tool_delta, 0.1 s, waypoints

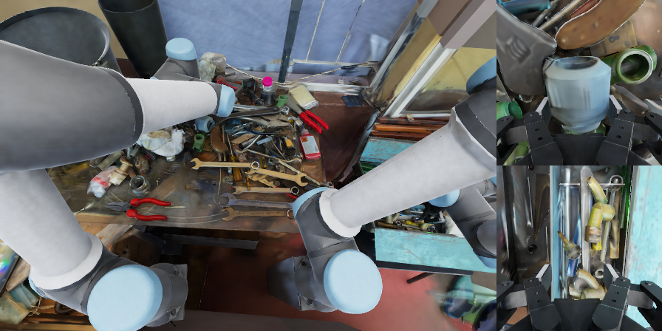R 627 729 226, 0 100 0, -7 0 -100, 60. L -174 642 543, -1 100 -1, -49 -1 -87, 60. Camera 706, 2 88 48, 100 -3 0

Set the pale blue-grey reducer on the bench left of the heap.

R500501499500500500499 L500498469501499501460
